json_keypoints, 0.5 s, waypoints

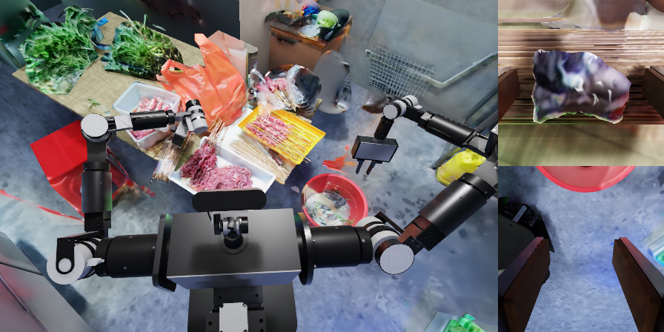R 336 -531 92, -26 5 -97, -17 -98 0, 36. L 564 265 48, 12 41 -91, 96 -29 0, 70. Camera -184 -32 1048, 51 -2 -86, -5 -100 0
{"right": {"points": [366.8, -536.7, 208.0, 341.0, -503.5, 92.2, 331.3, -558.4, 92.1]}, "left": {"points": [549.2, 216.3, 156.3, 606.6, 252.1, 47.5, 520.7, 278.0, 47.7]}}

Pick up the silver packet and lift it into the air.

{"right": {"points": [366.1, -537.0, 208.3, 341.0, -503.4, 92.4, 331.2, -558.7, 92.1]}, "left": {"points": [549.4, 216.3, 152.0, 606.8, 252.1, 43.2, 520.7, 278.0, 43.4]}}
